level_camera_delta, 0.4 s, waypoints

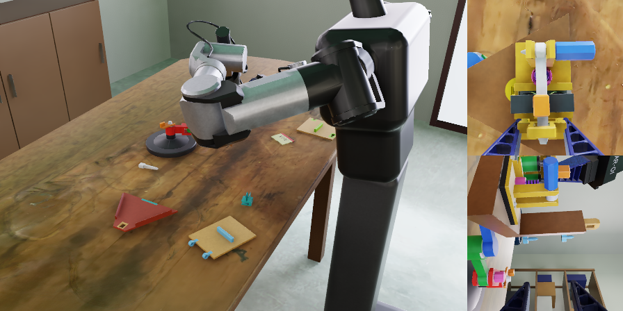R 17 637 1405, -72 -2 -69, 5 -100 -3, 33. L -13 647 1264, 9 86 51, 96 7 -28, 34. Camera 788, 0 51 86, 100 0 0

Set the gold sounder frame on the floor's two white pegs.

R500500501501500500499 L500502499499500500512
